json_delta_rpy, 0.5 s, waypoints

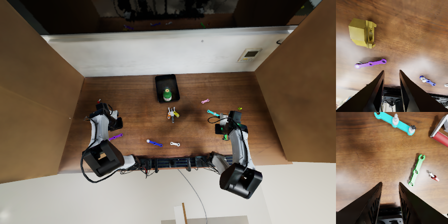R 202 -323 95, 19 -6 -98, -11 -99 4, 34. L 242 362 112, 1 -1 -100, 26 -96 1, 31. Camera 28 26 910, 37 0 -93, -4 -100 -1

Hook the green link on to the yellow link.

{"right": {"position": {"x": -46.2, "y": -71.5, "z": -18.2}, "rotation": {"roll": 1.7, "pitch": -3.9, "yaw": -12.7}, "grip": 0.34}, "left": {"position": {"x": -0.1, "y": 0.0, "z": -0.1}, "rotation": {"roll": -0.1, "pitch": 0.0, "yaw": 0.0}}}
